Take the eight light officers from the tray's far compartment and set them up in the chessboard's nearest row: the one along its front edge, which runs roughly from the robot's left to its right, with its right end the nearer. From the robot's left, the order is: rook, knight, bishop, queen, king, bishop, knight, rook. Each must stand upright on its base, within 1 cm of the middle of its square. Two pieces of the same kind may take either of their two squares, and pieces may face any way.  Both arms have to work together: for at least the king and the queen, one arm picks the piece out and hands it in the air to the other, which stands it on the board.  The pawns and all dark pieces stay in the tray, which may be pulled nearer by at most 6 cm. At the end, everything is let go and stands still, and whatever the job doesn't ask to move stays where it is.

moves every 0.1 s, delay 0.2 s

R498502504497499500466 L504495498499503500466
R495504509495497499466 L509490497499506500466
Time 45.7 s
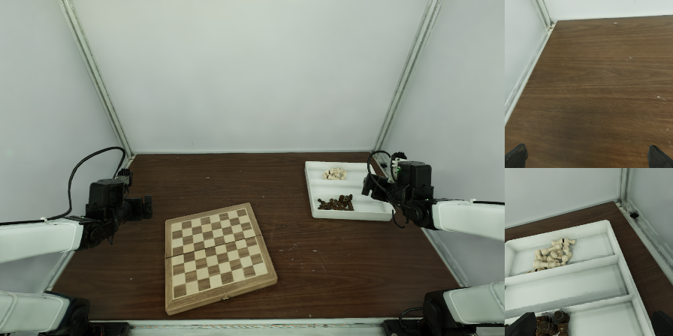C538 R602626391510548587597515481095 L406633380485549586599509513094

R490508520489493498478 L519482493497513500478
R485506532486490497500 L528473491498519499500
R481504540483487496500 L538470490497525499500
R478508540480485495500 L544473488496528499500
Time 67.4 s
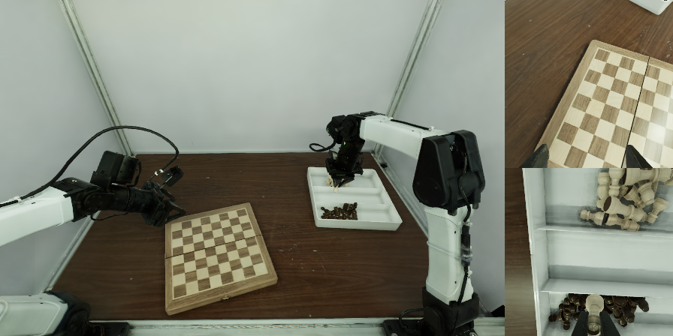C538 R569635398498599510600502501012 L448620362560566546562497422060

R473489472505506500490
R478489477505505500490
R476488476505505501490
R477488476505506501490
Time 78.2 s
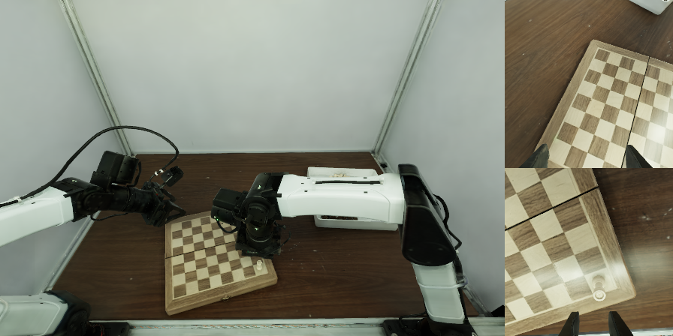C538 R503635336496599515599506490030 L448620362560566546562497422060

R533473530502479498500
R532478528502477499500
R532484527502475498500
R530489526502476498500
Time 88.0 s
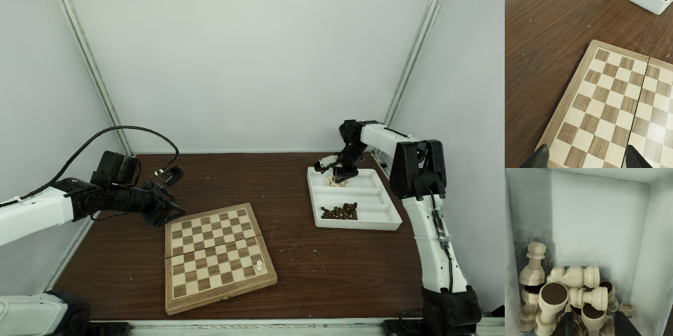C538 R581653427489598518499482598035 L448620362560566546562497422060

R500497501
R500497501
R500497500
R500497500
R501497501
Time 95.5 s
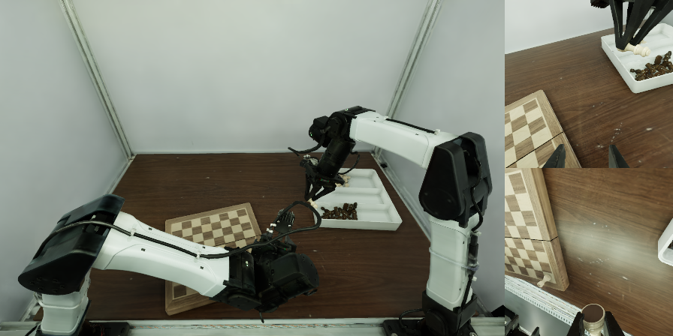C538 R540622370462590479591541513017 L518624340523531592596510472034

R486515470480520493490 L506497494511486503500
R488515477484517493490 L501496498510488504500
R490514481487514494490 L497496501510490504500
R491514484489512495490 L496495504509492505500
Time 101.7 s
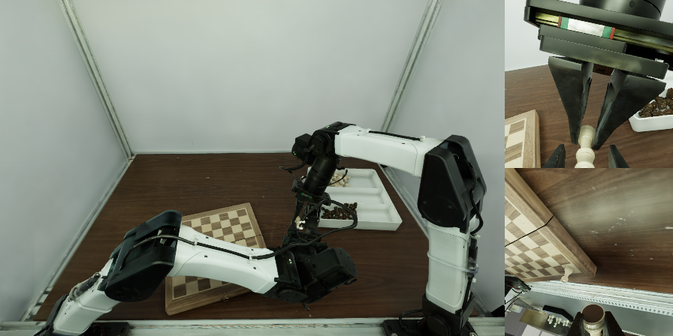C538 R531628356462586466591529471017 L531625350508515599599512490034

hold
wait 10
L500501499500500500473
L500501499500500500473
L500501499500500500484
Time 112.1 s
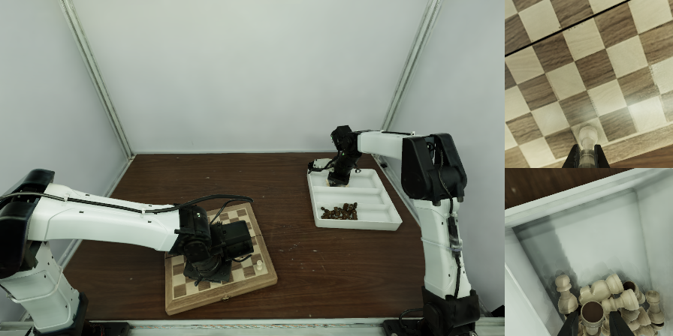C538 R576652420496596529536474590028 L475645327500596529600503491013

R497487502503500502500
R497487501503500502500
R498487502503500502500
R498487502503500502500
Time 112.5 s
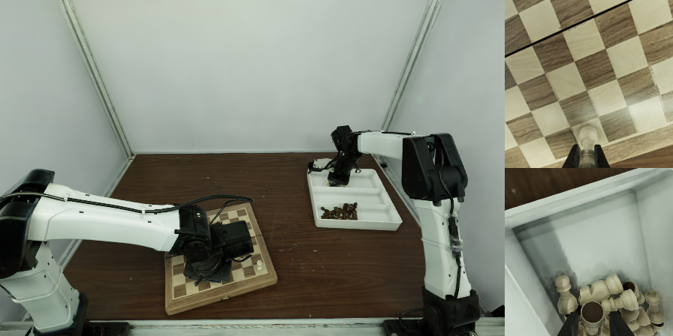C538 R576652420496596529536474590028 L475645327500596530600503491013

R498488502503500502500
R498488502503500502500
R498491502
R499495502
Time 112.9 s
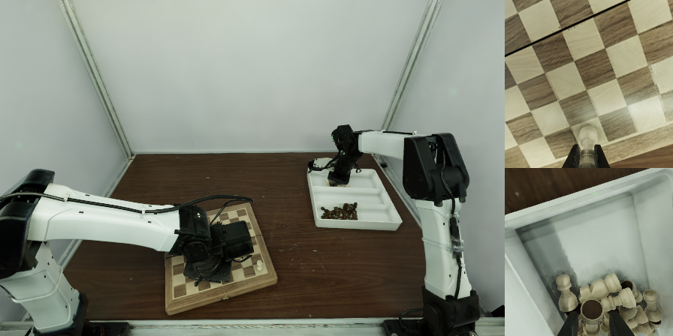C538 R575650420495595530536473590028 L475645327500596530600503490013

hold
R500503500
R500503500
R500503500
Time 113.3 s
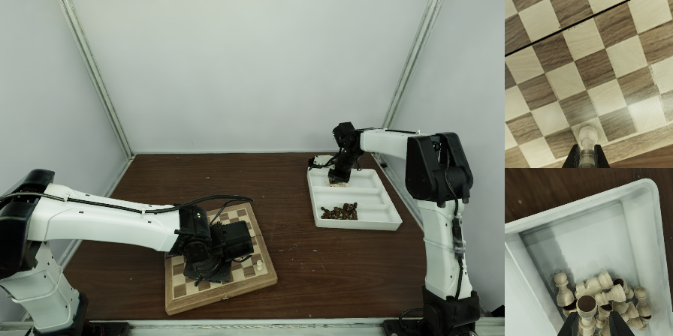C538 R575648420494594532536472589027 L475645327500596530600503490013

R500503500
R500503500
R500503500
R501503500
R501503500
R500503500
R500503499
R500502500
R501502500
R500502499
R500503500 L500500500500500500514
R500504500 L500500500500500500511
R500507501 L500500500500500500510
R500509502
R499512503 L500499500
R500514502 L500497500
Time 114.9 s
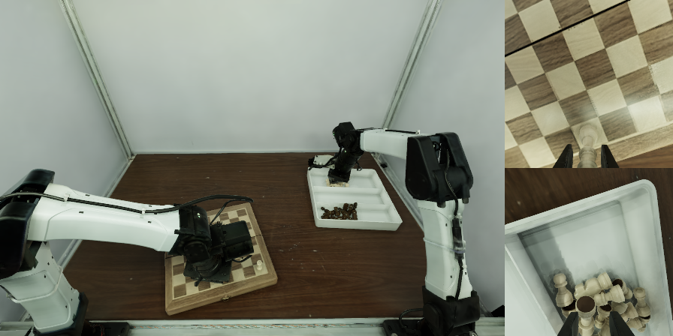C538 R575648421494594533536471589027 L475645327500596530600503490023

R500514502 L500491500
R500512501 L500485500
R500510500 L501485500
R500509500 L502481500
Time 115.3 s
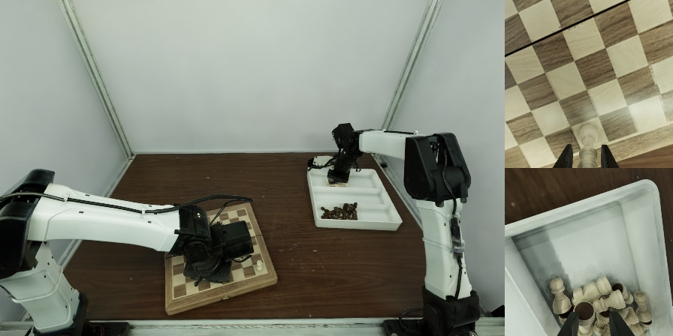C538 R575649421494594533536471589027 L475644327500596529599503490023

R500508500 L502481500
R500508499 L502479500
R500509499 L501479500
R501508499 L500480500
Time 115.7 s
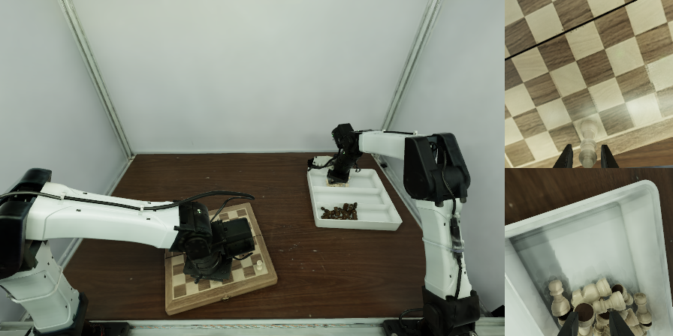C538 R575650422494594533536471589027 L475642327499596529599504490023

R501505499 L500482500
R500502499 L501480501
L502479501501500497500
L502480501501500496500
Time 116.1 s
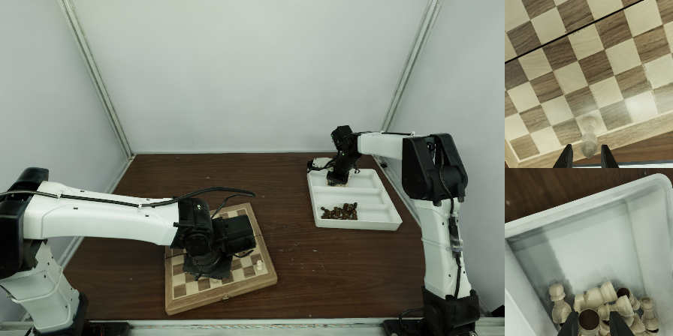C538 R575652422494594532536472589027 L475640327498596529599505490023

L502483501501500496500
L501485500501500497500
L502486501501500497500
L502486501501500496500
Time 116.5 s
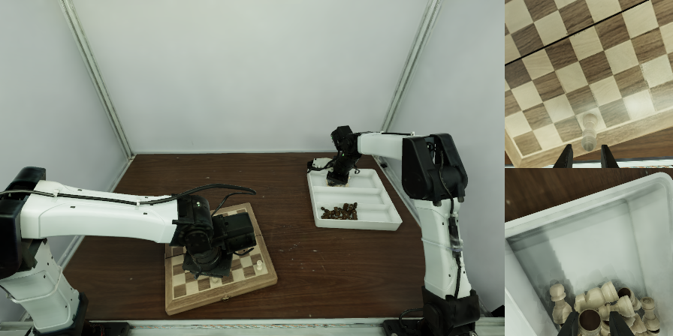C538 R575652422494595532536472589027 L475638327498596529599505490023

L503486501501500496500
L502488501501500496500
L502491501
L500497500
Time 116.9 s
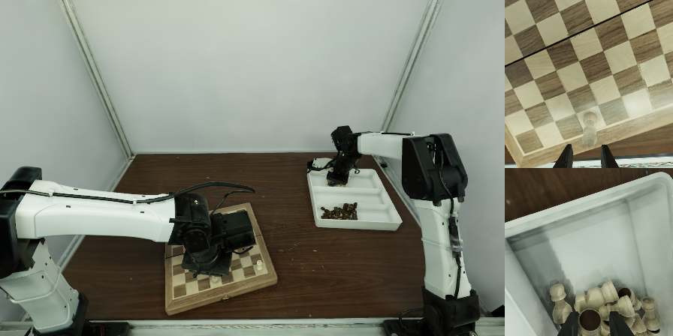C538 R575652422494595532536472589027 L475636327499596529599504490023

hold
hold
hold
hold
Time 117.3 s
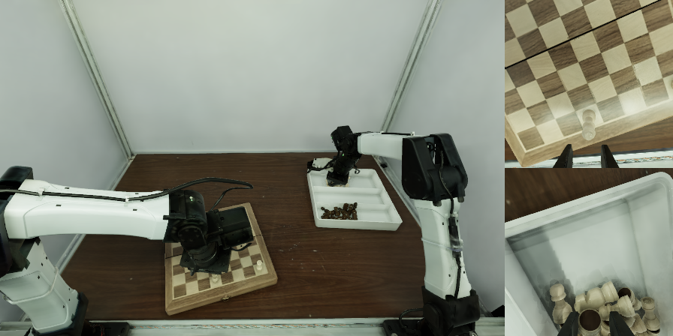C538 R575652421494595532536472589027 L475634327501595530599502490023

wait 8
R501499500500500500483
R501499500500500500483
R500499500500500500489
R499499500500500500493
R500500500500500500493
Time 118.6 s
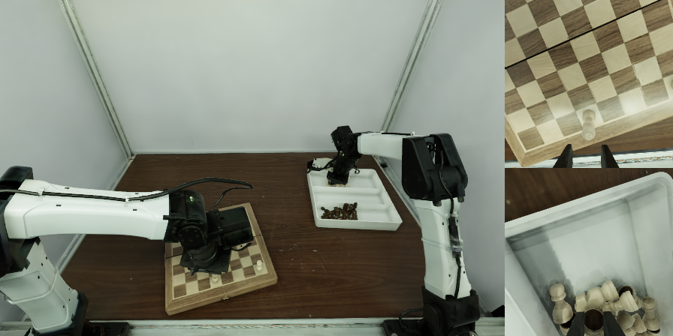C538 R575652421494595532536472589017 L475634327501595530599502490023

R500499500500500500493
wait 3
R500498500
R501494500
R500490500
R501482499
R501475498
R502464499
R503456498
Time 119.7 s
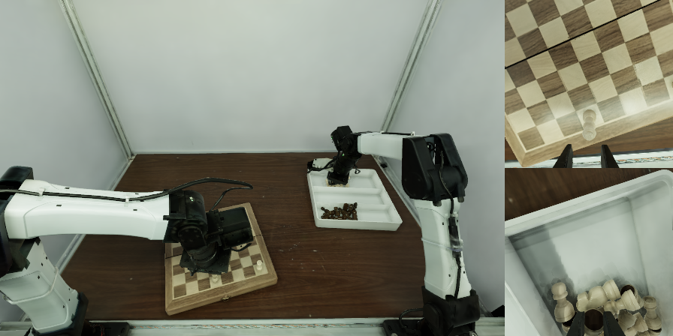C538 R575652421494595531536473589017 L475634327501596530599502490023

R503455498
R503457499503500500490
R503466500503500500490
R503476502503500500490
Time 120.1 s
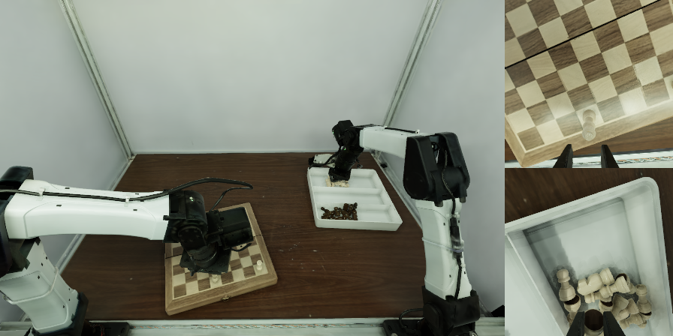C538 R575646420495596529536475590017 L475634327501595530599502490023

R502482502
R502483503503500501490
R502483504504500501490
R502482504504500501490
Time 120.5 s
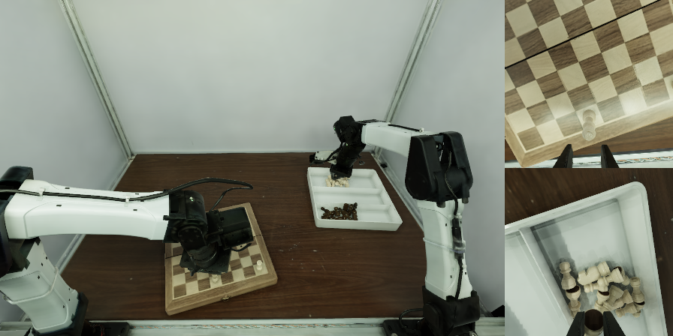C538 R575643419495596528536475590017 L475634327501595530599502490023

R502483505504500501490
R500485504504500500490
R499491503
R499498501
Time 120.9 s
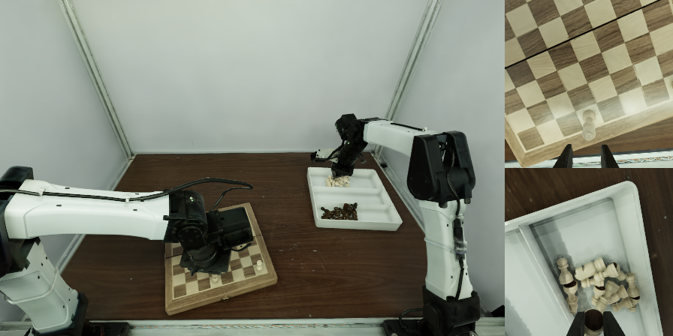C538 R576640419495595530537474589017 L475634327501595530599502490023

R499503500
R498504500
R499504500
R499504500
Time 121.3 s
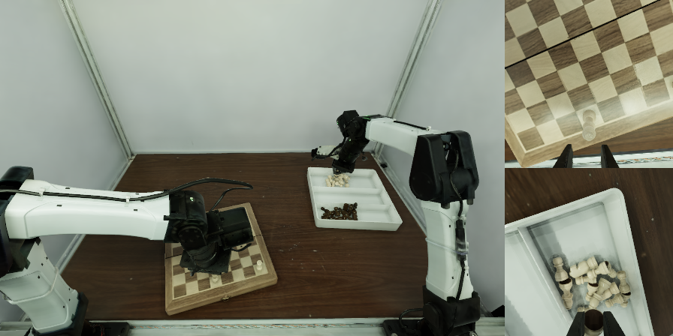C538 R576637420494594532537472589017 L475634327501596530599502490023

R500504500
R500504500
R500504500
R500504500
R500504500
R500504500
R500504500
R500504500
R500503500
R500504500
R500504500
R497500496498502502490 L503499501501501501512
R495496492496503504490 L506498501502501501512
R488489483493508509490 L512495503505503501509
R483482474490512513490 L518489504508505501500
R476477467487517517490 L525483506512507500500
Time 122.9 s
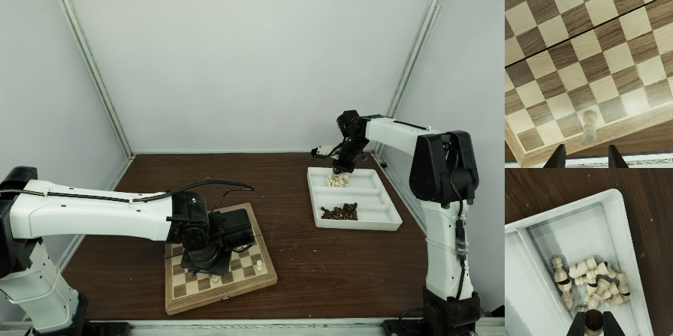C538 R576637420494595532538473589017 L475636327499596529599504490034

R471472463486519519490 L527480509514508500500
R467470461486520520490 L525481510515508501500
R467469460486521520490 L524481511515508502500
R468472459485521519490 L524481511515508503500
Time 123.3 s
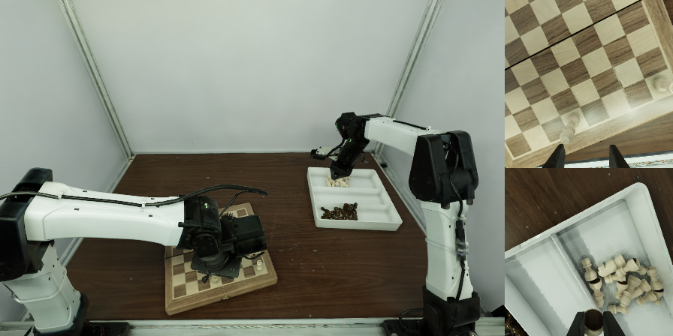C538 R572637412487597521552489585017 L482634327501593536599505484035

R469478456482521518490 L524480511516508503500
R470484453479521517490 L523480511516508503500
R470487452477522516490 L522479511516508503500
R471486453477522514490 L523478511516508503500
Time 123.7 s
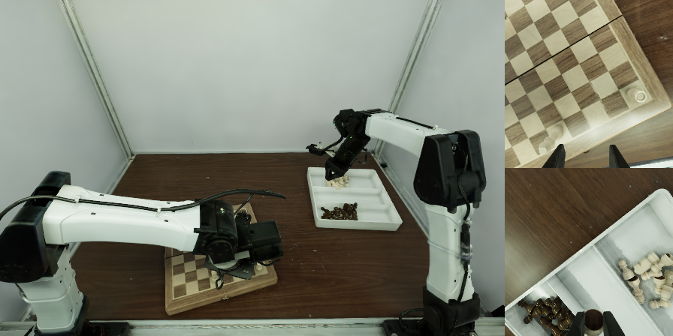C538 R564632404476596513567506574017 L490632328502589545597509478035

R471484453476522513490 L524478511516508503500
R471482454476522512490 L524478510516509503500
R472482454475522512490 L523479510516509503500
R472483453474522511490 L523478510517509503500
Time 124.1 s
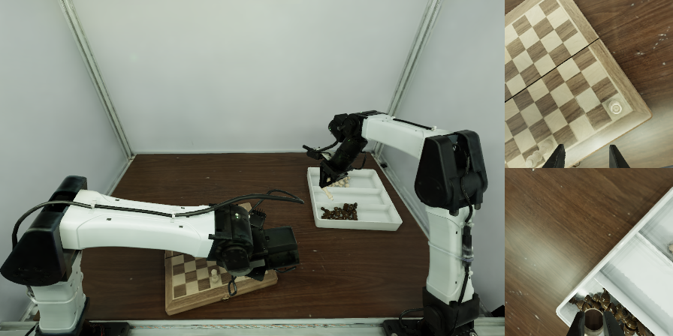C538 R557632395467594501578527557017 L497630330504584555595514472035

R473483453474521510490 L524477511517508502500
R473482453473521508490 L526476510517508501500
R473481453473521507490 L527476510517508501500
R474481454472521506490 L528475510517508500500
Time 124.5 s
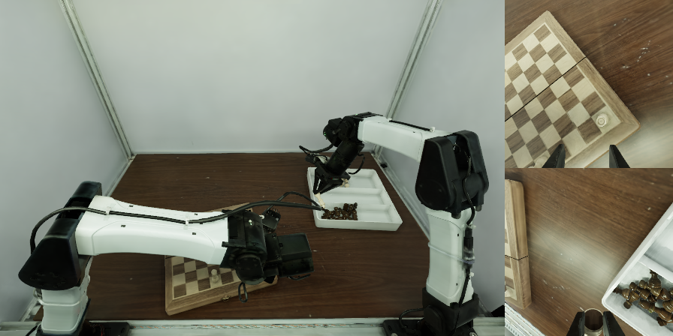C538 R550631385459591489584542535017 L503628331506577563592521466035

R475482454472521505490 L529475510517508500500
R475481455471520504490 L529474510517508500500
R475482455471520503490 L530474510517508500500
R475483455471520502490 L530473509517508500500
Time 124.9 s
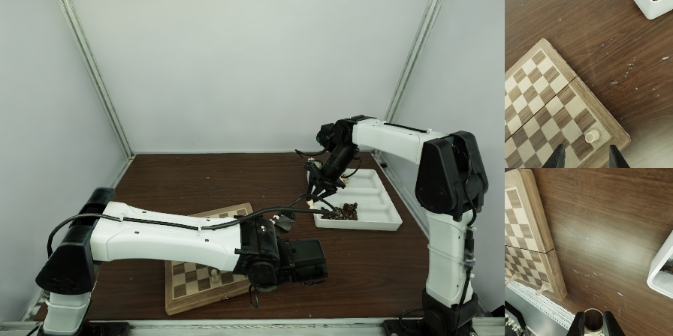C538 R543630376453586478586550510017 L510626332509570571588528461035

R477485455470519501490 L529474509517508499500
R483485464477515501490 L523476507514506499500
R485487469479513501490 L521477507513505498500
R488490472481512501490 L520476507512504498500
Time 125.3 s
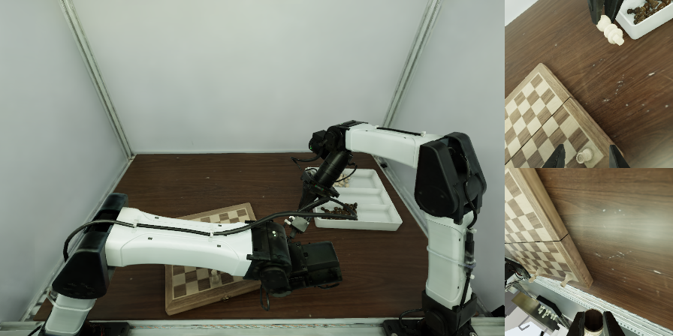C538 R536629366449579467586549485017 L517624334513563577584534457035

R488491472481511501490 L520477507512504497500
R490490476485509502490 L516479506510503497500
R490488481488507502490 L514482507509502497500
R492487485491506502490 L513484509508502497500
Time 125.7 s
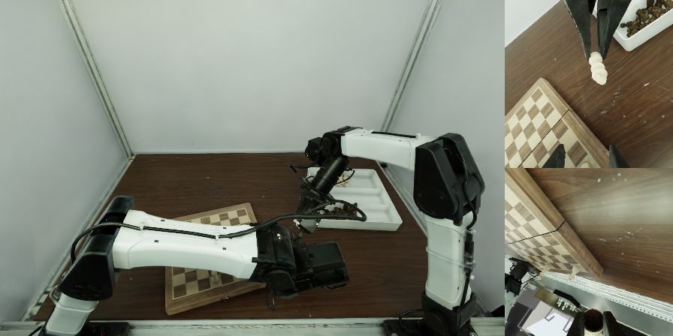C538 R533631360447575460585543469017 L521622335516558580581538456035

R492487486492505502490 L513486510508501497500
R493488485492504502490 L512486511507501497500
R495488486493503503490 L510488512506500497500
R496488487494502503490 L508489513506499496500
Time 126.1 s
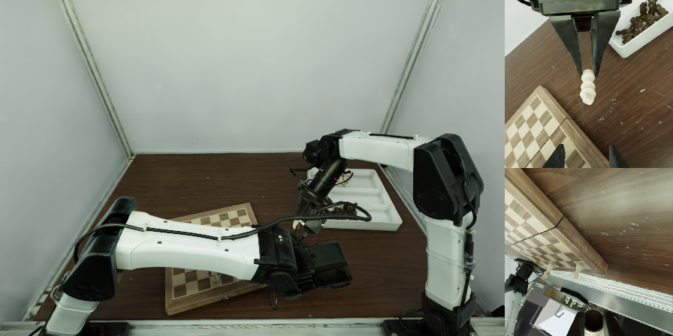C538 R531631359446573459583541463017 L524622336519555581579540454035

R497488488495502503490 L506488513505499496500
R497487489495502503490 L504488513505498496500
R498487489496502503490 L502489511505498497500
R498487489496501503490 L501490510504498498500
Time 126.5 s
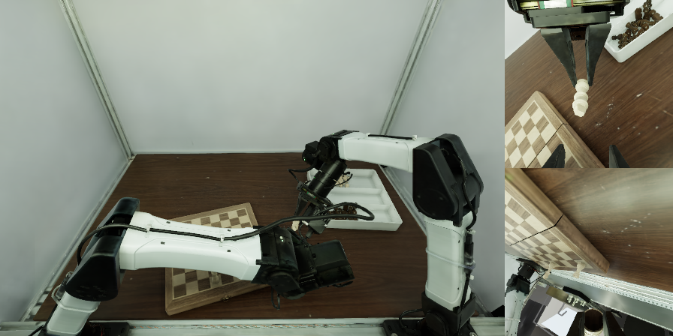C538 R531631358445572458583540461017 L526622337521554581579540453035

R498488490497501502490 L500490509504498498500
R498491493497501501490 L499491509504498499500
R499496495 L499491508504498498500
R501500497 L499492506503498499500
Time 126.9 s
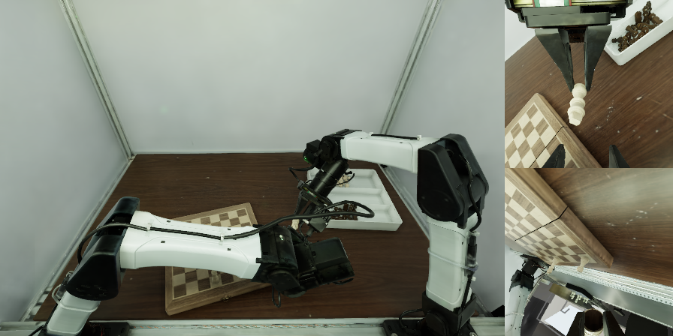C538 R530629357443570458581542460017 L526622338521553582579540454035

R502501498 L500494503
R501502500 L500496500
R501502500 L501497499
R501502501 L501497499
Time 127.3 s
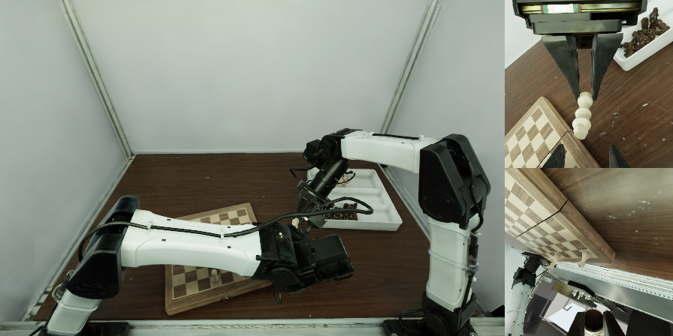C538 R530628355442569457581541459017 L526620339520551584580541456035

R500502501 L501498499
R500502501
R500502501
R500502501
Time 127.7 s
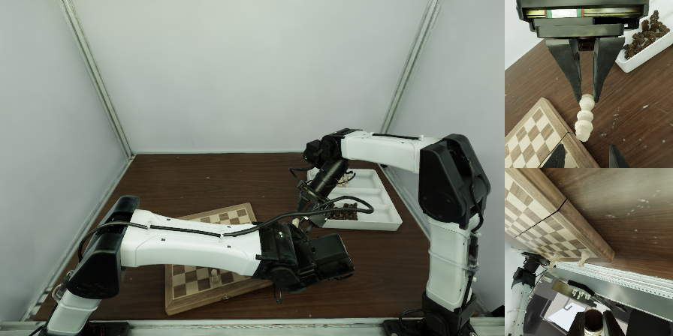C538 R530628355442569457581541458017 L526619340520550584581540456035

R500502501
R500502501
R500502501
R500502501
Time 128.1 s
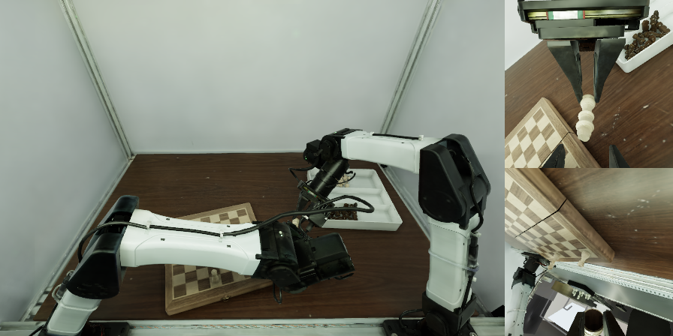C538 R530628355442569457581541458017 L526619340520550584580541456035

R500502501
R500502501
R500502501
R500502501
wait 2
L501500501499501499500
L501499502499502498500
L502499504499504498500
L502499505498505498500
L500499507498505498500
L500494508498504497500
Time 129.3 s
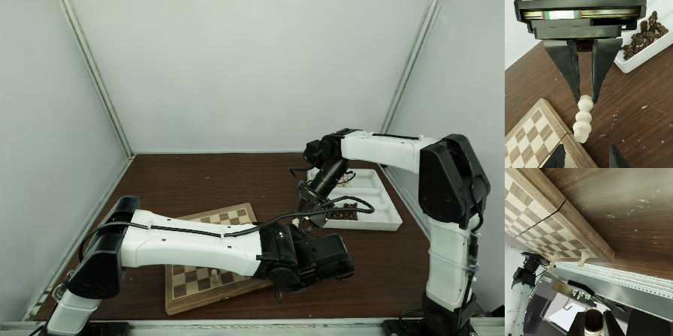C538 R530628355443569457581541458017 L526620340521550584580541456035

L501492509499503496500
L502490510499503496500
L502489508499502496500
L501492508499502497500
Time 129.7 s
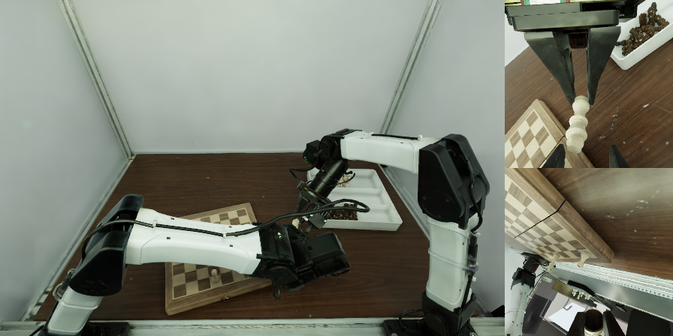C538 R530628355443569456581541458017 L527624342522552583579541454035

L501493508499502497500
L502494507499502497500
L502496508499502498500
L502498509
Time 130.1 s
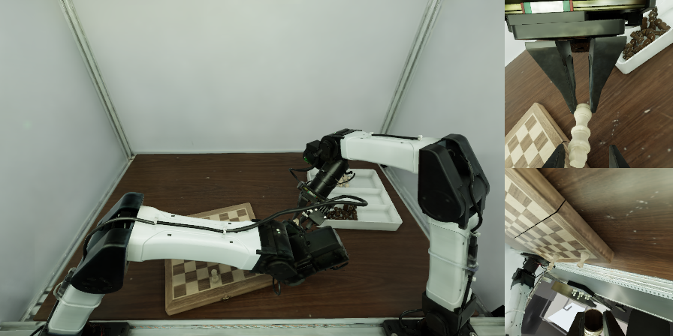C538 R530628355443570456581541458017 L528623344523551583579540453035

L502499508
L502500507
L502500504
L501500502
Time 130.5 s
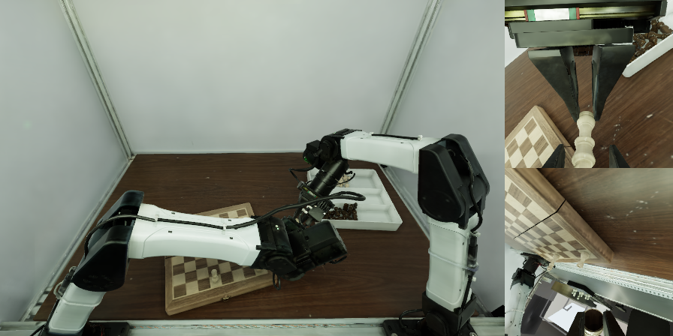C538 R530628355443570456581541458017 L528623346523551583579539454035

L501501502
L501501502
hold
hold
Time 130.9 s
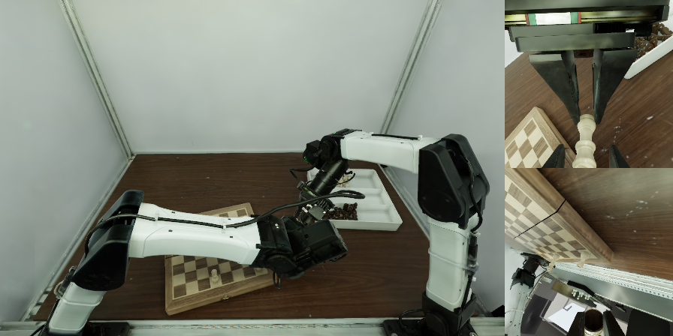C538 R530628355443570456581541458017 L528623347524551583579539453035

hold
hold
L499496499
L499495499
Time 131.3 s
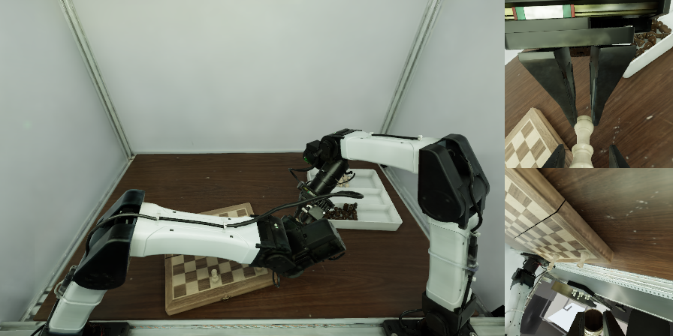C538 R530628355443570456581541458017 L528624347524552582579539452035

L499495500
L499494500
L500493500
L500494500
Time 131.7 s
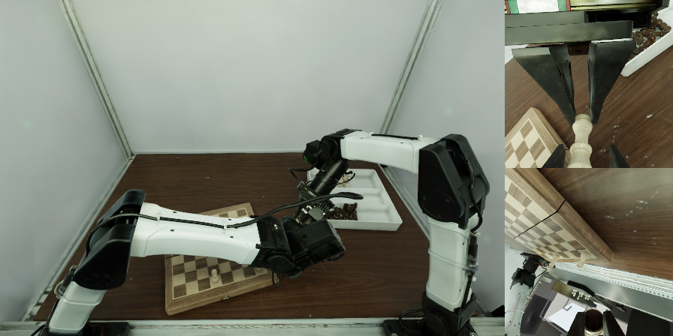C538 R530628355443570456581541458017 L528625347524552582578539451035

L500494500
L500496500
L500498500
hold
hold
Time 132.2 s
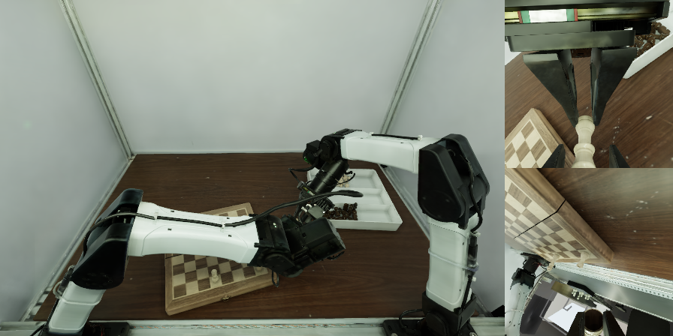C538 R530628355443570456581541458017 L528624347525552582579538452035

hold
L500500500500500500473
L500500500500500500473
L500500500500500500483
L501500499500500499494
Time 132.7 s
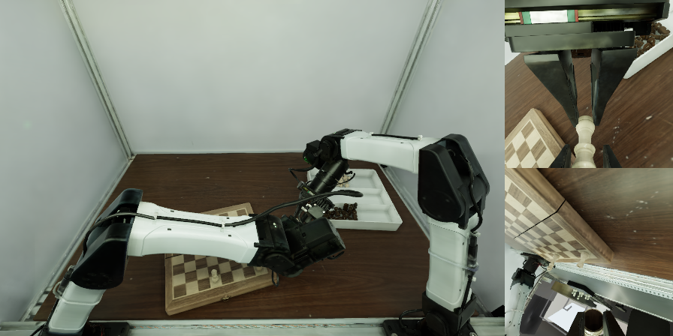C538 R530628355443570456581540458017 L528623347525552582579538452021

L501500499500500499494
L501500499500500499494
hold
hold
